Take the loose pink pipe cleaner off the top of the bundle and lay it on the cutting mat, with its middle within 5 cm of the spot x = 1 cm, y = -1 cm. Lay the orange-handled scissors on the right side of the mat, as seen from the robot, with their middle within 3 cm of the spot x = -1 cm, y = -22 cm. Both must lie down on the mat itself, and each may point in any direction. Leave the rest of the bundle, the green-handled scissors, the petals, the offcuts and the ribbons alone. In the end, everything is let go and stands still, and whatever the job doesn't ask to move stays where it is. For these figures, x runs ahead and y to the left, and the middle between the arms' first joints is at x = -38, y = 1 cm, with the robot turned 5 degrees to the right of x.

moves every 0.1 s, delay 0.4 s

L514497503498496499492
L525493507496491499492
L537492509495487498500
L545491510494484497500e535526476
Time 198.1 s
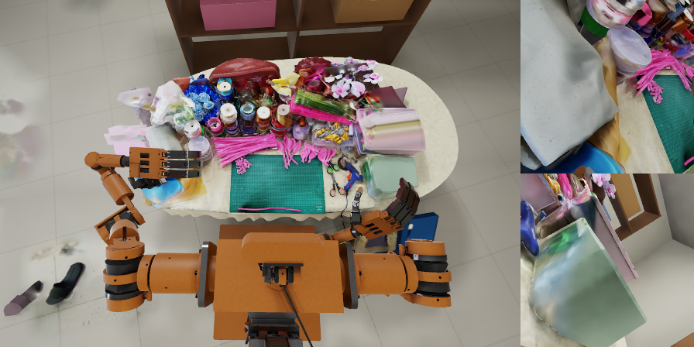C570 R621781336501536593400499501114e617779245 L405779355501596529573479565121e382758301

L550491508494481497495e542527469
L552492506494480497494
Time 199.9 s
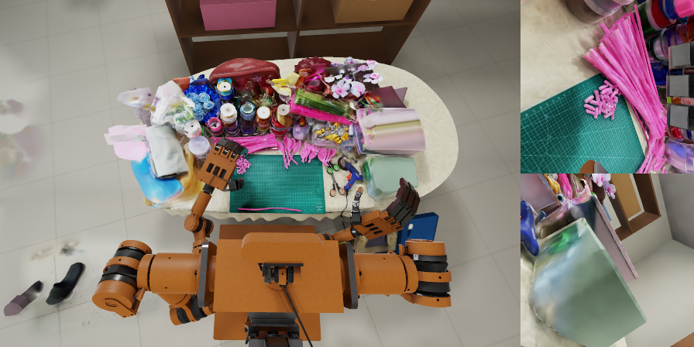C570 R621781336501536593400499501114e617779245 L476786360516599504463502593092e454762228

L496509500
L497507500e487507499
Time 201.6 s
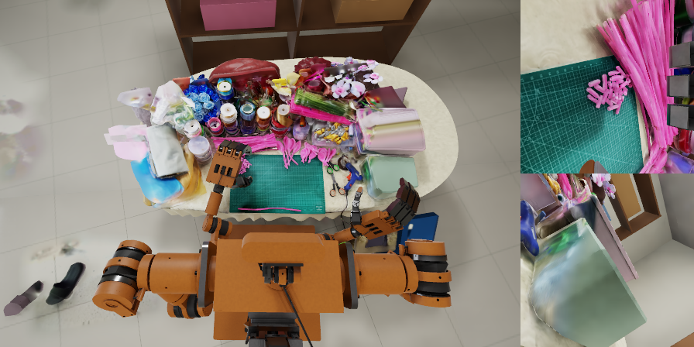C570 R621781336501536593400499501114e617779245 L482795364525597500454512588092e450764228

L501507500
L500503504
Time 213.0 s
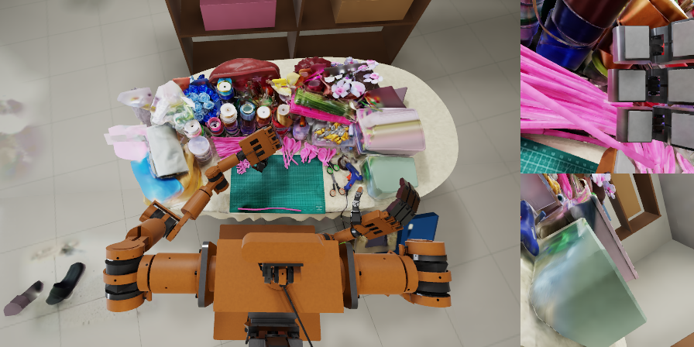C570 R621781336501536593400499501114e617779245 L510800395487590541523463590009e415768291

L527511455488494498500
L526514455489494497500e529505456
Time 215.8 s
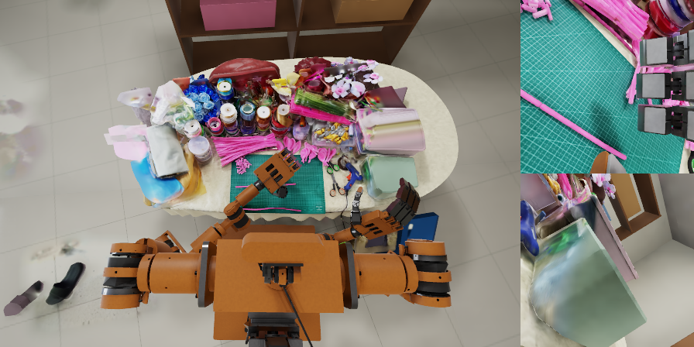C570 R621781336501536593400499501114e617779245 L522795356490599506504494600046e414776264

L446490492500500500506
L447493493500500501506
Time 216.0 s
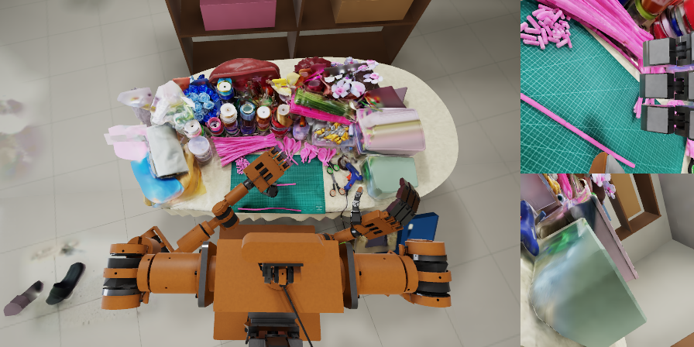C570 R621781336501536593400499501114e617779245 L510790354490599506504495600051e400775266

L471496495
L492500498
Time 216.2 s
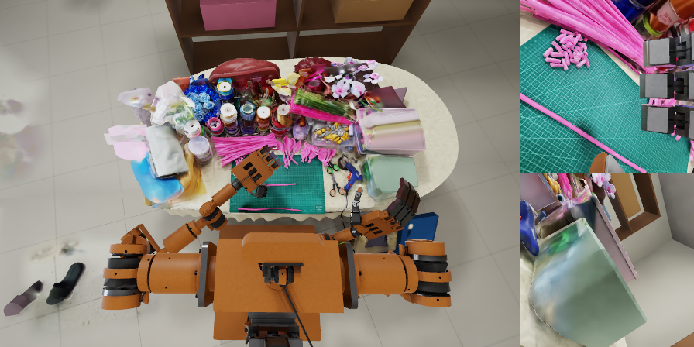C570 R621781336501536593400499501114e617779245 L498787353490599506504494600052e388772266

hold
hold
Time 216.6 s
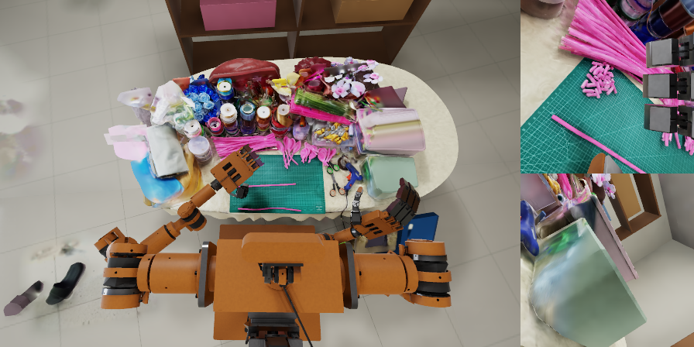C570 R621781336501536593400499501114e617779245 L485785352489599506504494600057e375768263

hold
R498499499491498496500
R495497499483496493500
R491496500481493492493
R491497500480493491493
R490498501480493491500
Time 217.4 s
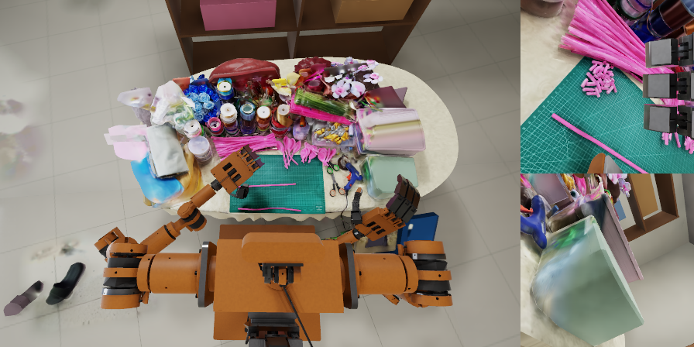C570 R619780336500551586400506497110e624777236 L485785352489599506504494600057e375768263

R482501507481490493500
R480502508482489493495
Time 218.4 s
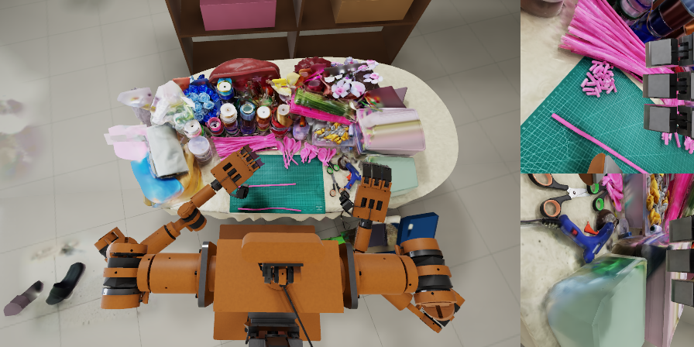C570 R599782344500595532416517448080e649762219 L485785351489599506504494600057e375768263

R478512509492480492493
R484511507493480491496
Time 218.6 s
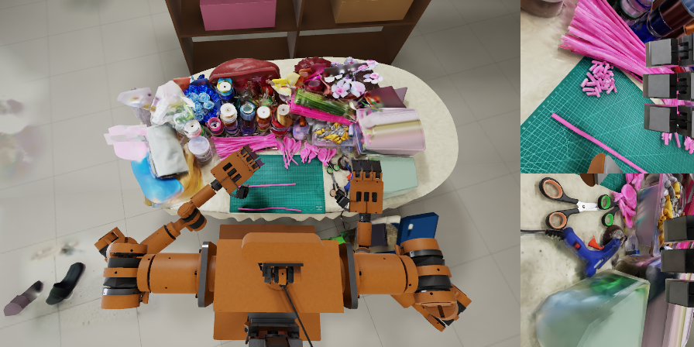C570 R594783347501597525422516439077e651762220 L485785351489599506504494600057e375768263

R485512503494480492494
R491512500495480491500
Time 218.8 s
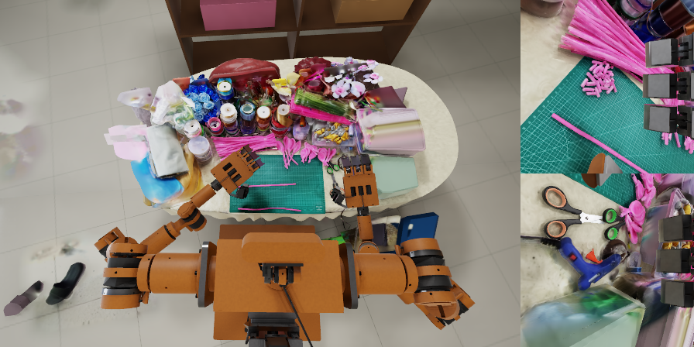C570 R589786350504598518432516428070e653761222 L485785351489599506504494600057e375768263

R496512498495480490500e514495516
R500512495495481490500e510496514
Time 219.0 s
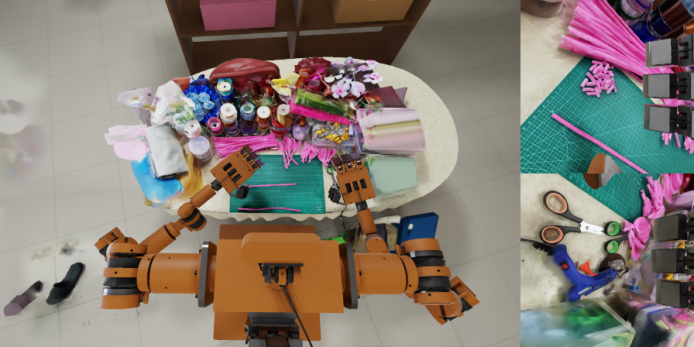C570 R585788351508599513445516418064e656761226 L485785351489599506504494600057e375768263

R503512492494482489500
R509513491496481487500
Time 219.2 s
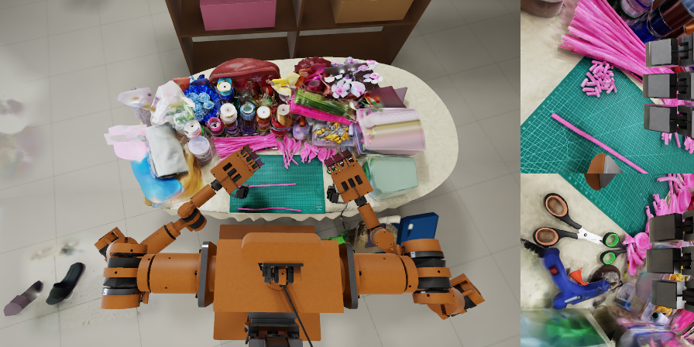C570 R581791351514598511462515409061e660760231 L485785351489599506504494600057e375768263

R512512489496481488500e528481525
R515510485495482489500
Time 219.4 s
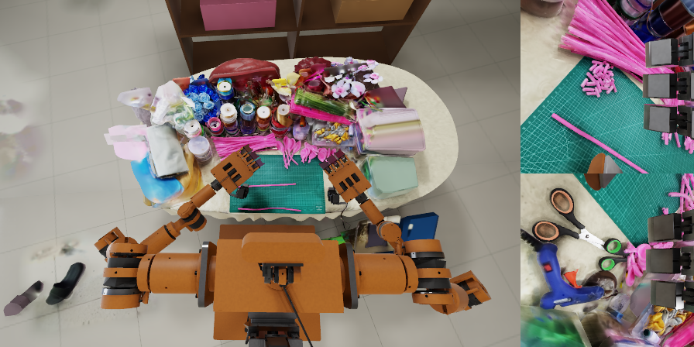C570 R581793351517598510474514405061e662759233 L485785351489599506504494600057e375768263

R517511482495481488500
R517510480495482490500
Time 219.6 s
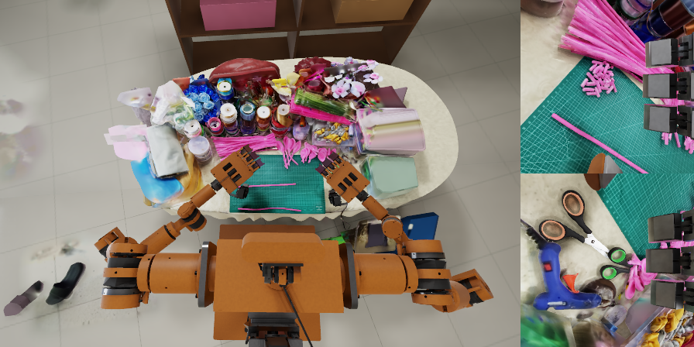C570 R582796349524597509488512401061e665757237 L485785351489599506504494600057e375768263

R518509482496485491500
R510505489497492494500
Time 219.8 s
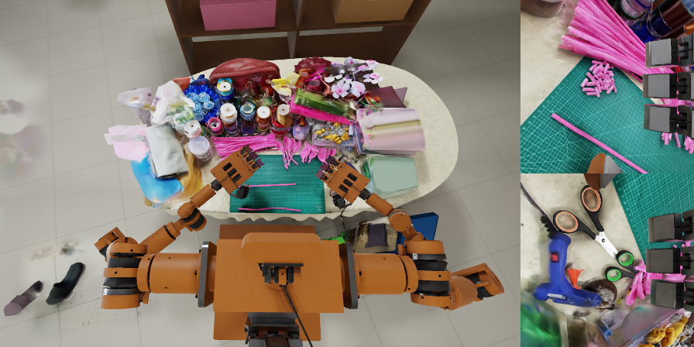C570 R585798346531594510503509400061e671754242 L485785351489599506504494600057e375768263

R503501498
hold
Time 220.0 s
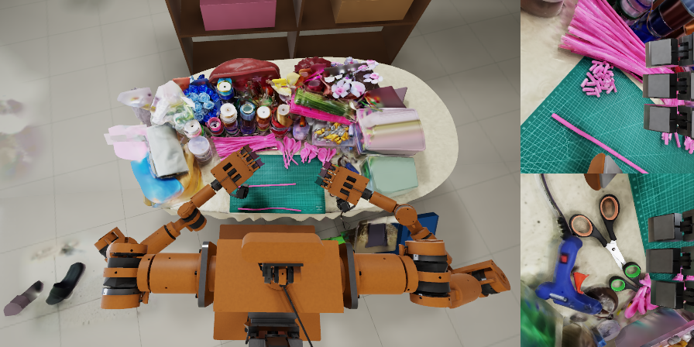C570 R588801342538592511517505402061e674751245 L485785351489599506504494600057e375768263

hold
hold
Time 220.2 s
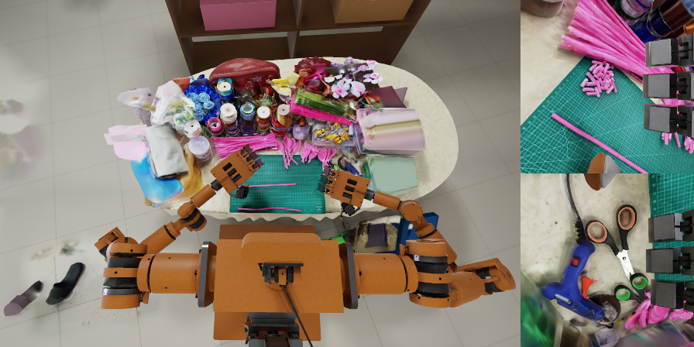C570 R591803338542590512527500404061e676749247 L485785351489599506504494600057e375768263

R506501500
R513502500
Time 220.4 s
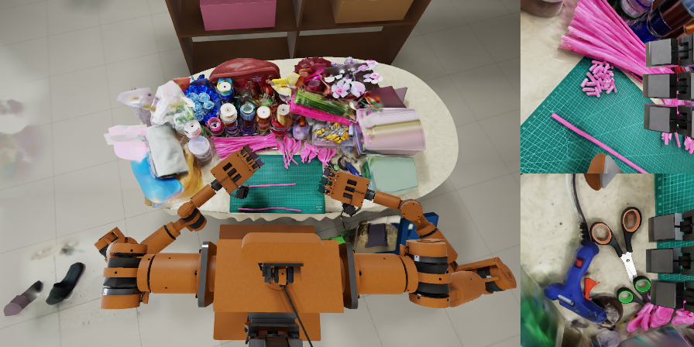C570 R592803338543590512527499404061e676749248 L485785351489599506504494600057e375768263

R514504500500500501500
R514506499
R510508498
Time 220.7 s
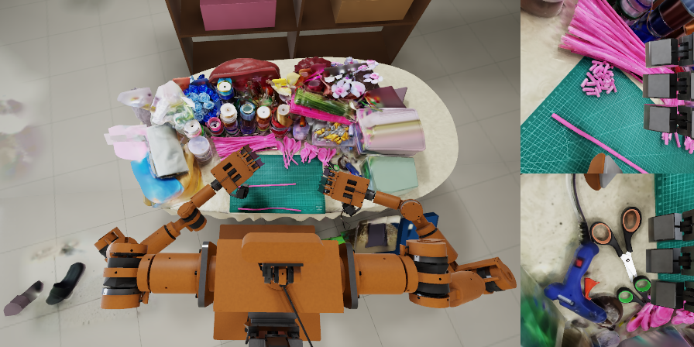C570 R592803338543590512528500404061e676748248 L485785351489599506504494600057e375768263

R505508499
R502508500
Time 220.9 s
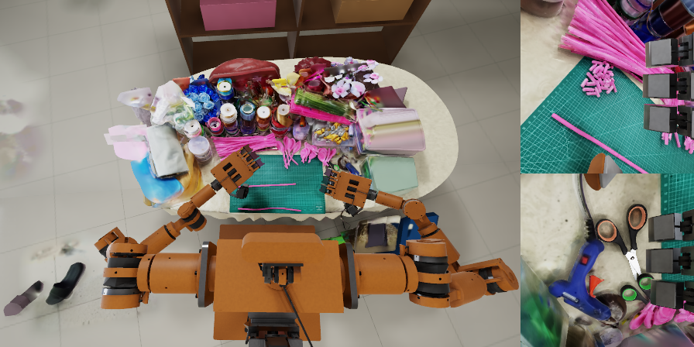C570 R595803339543589513528500404061e677747247 L485785351489599506504494600057e375768263

R501508500
R500506499
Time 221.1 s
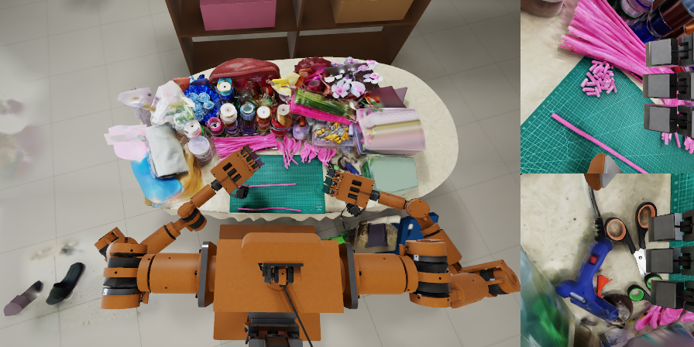C570 R597805338542590513528501404061e677747246 L485785351489599506504494600057e375768263

R499505499
R496503498
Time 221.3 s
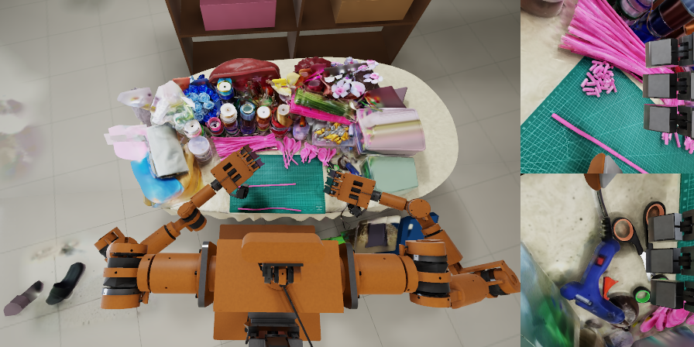C570 R599807339543590513527500404061e677747245 L485785351489599506504494600057e375768263

R493501496
R493500496
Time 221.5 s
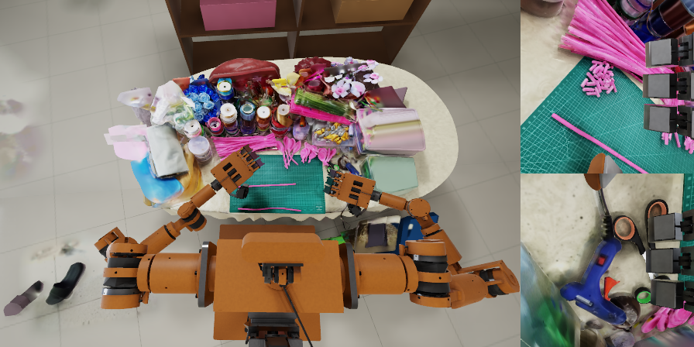C570 R599808339543590513527501404061e677747245 L485785351489599506504494600057e375768263

R493500496
R494501497
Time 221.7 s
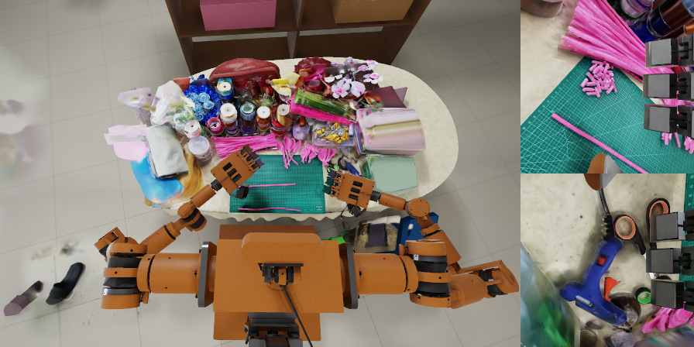C570 R599808339543589513527501404061e676748245 L485785351489599506504494600057e375768263

R495501498
R495500498
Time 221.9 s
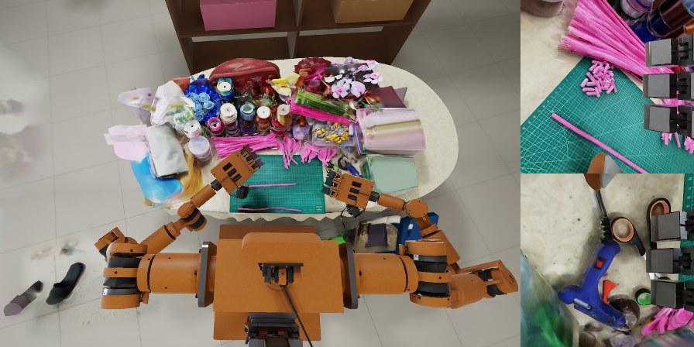C570 R598809339543589513527501404061e676748245 L485785351489599506504494600057e375768263

R496500497
R497500498
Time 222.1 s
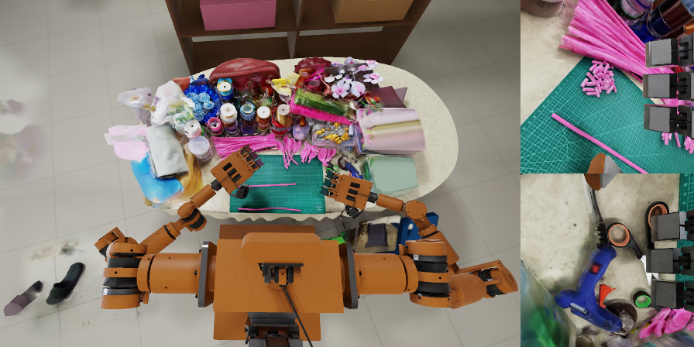C570 R596809337543590513527500404061e676748245 L485785351489599506504494600057e375768263

R498500499
R499496500
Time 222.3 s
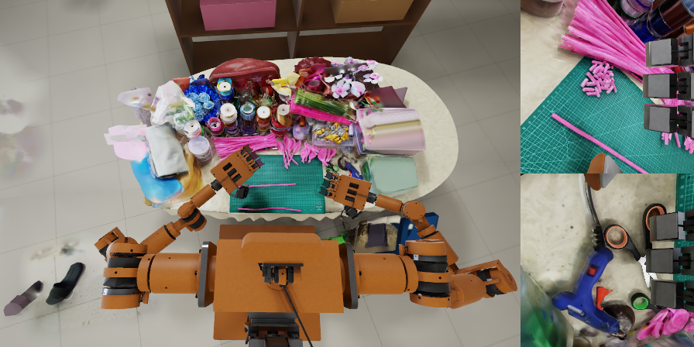C570 R595809337543590513527501404061e676748245 L485785351489599506504494600057e375768263

R500491500
R501491504501498504505
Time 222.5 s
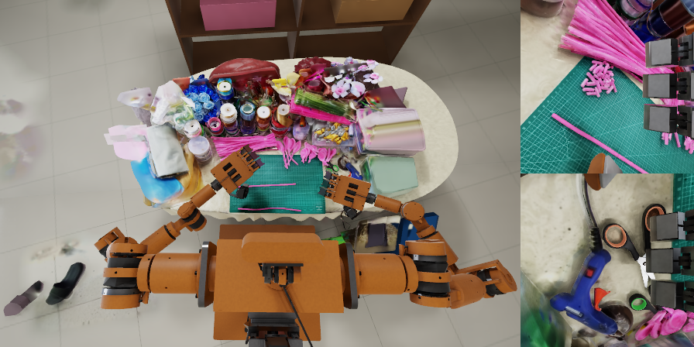C570 R594809337543590513527501404061e676749244 L485785351489599506504494600057e375768263

R501492509501495507505e493508504
R499496510499493511508e488515510
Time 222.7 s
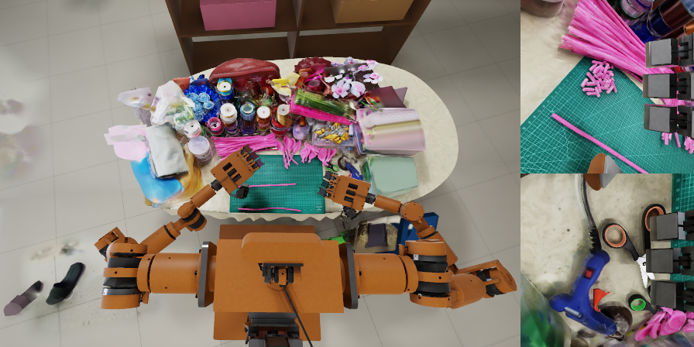C570 R594809336543590512527500404061e676749244 L485785351489599506504494600057e375768263

R500500512500492513509
R500502511500492513508
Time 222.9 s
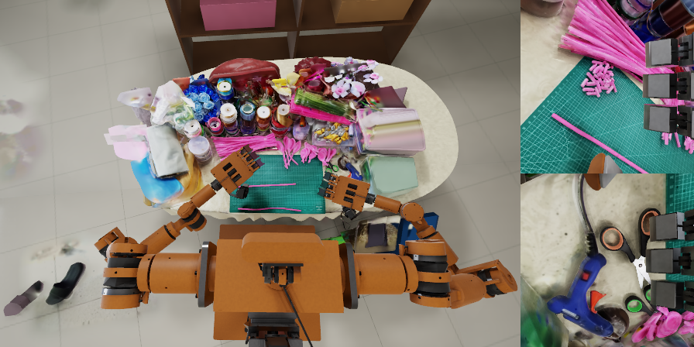C570 R593807336541590513528501404064e676749245 L485785351489599506504494600057e375768263

R500502512500493513508
R499501507500496507500
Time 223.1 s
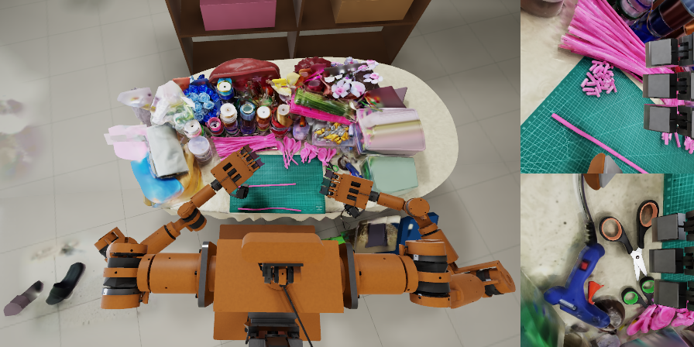C570 R594806338536592515532503405069e674750246 L485785351489599506504494600057e375768263

R498499501
hold
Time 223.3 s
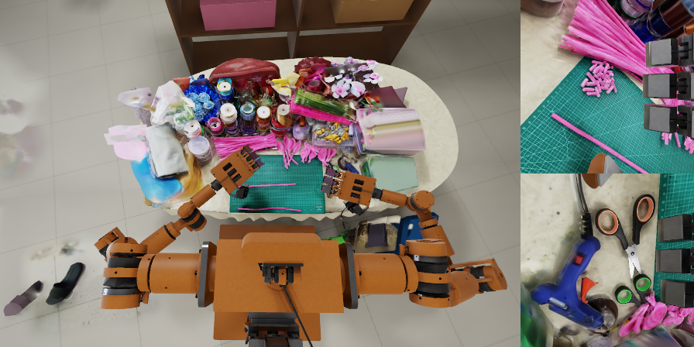C570 R595807341524596517538507408080e671755251 L485785351489599506504494600057e375768263

hold
hold
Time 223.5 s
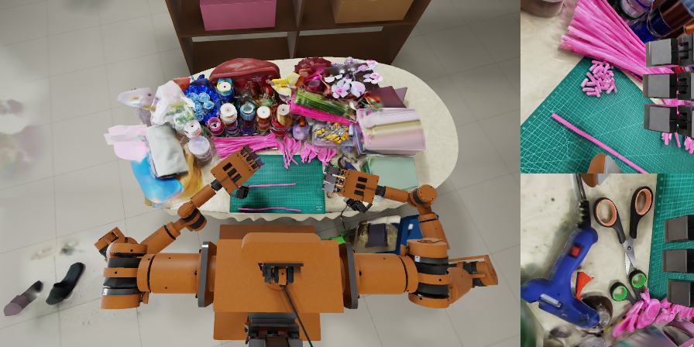C570 R595807344517597518540510409080e669757253 L485785351489599506504494600057e375768263

hold
R509498499500498496500
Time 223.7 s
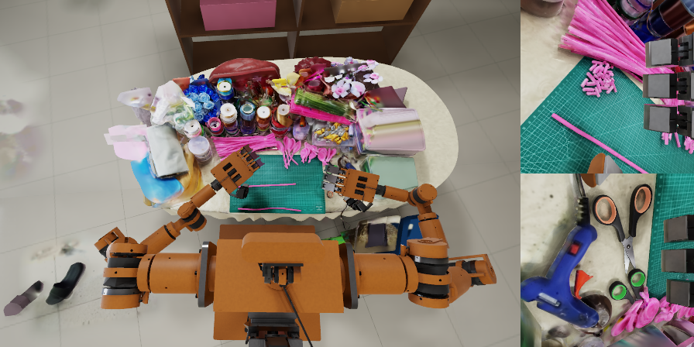C570 R595807344517597518541510409081e668757254 L485785351489599506504494600057e375768263

R518496498500496492500
R523495497500495489494
R525495497500495488494
R523497498500495489500
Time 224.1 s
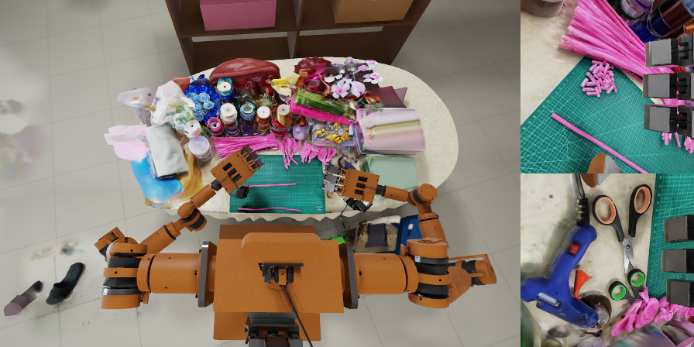C570 R595806343518597518542509410081e669756254 L485785351489599506504494600057e375768263

R520498498500495490500
R515502499500497493500
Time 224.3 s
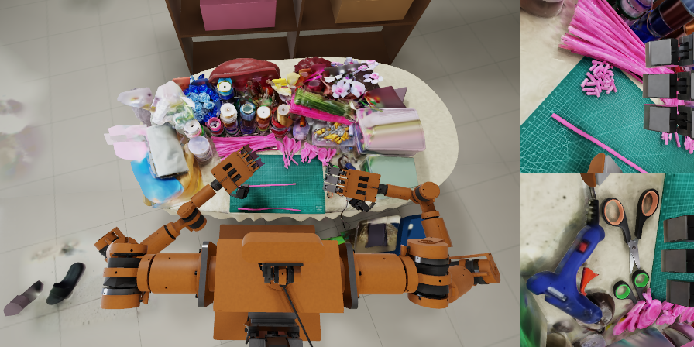C570 R599806343523596518545506411077e671754255 L485785351489599506504494600057e375768263

R511506499500498495500
R506508500500499497500
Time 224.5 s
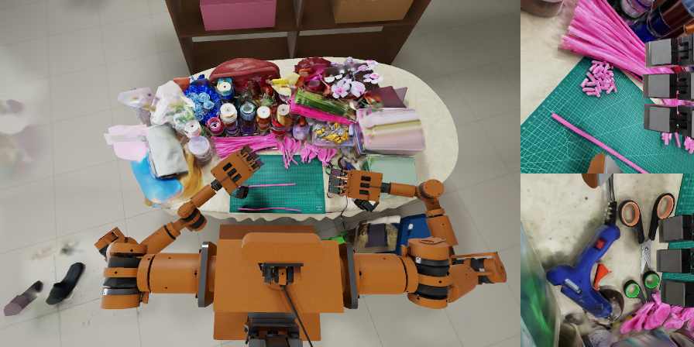C570 R604805342531593519549502413074e674752257 L485785351489599506504494600057e375768263

R502509500
R500507500
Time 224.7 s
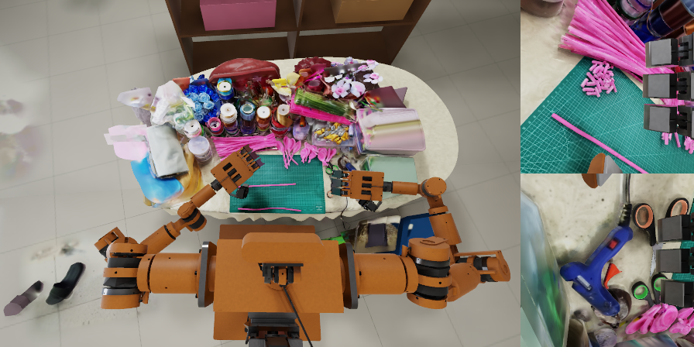C570 R608805342536591520551499414074e675750258 L485785351489599506504494600057e375768263

R500506500
R496503498
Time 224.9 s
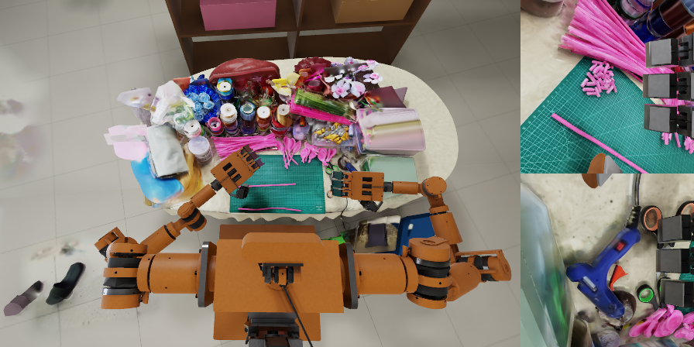C570 R609806341539590521552497415074e676749258 L485785351489599506504494600057e375768263

R492501497
R490501497
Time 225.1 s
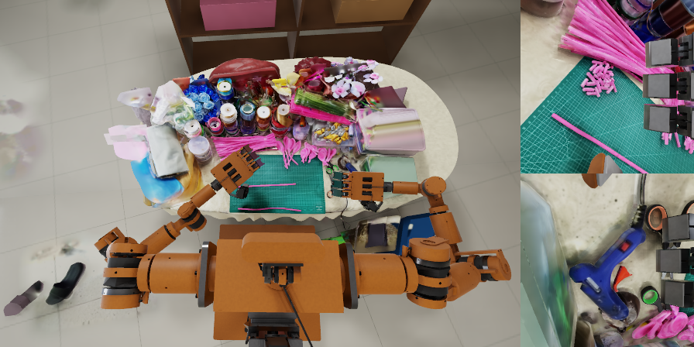C570 R610807342539590521552497415074e675750259 L485785351489599506504494600057e375768263

R490501497
R491501497
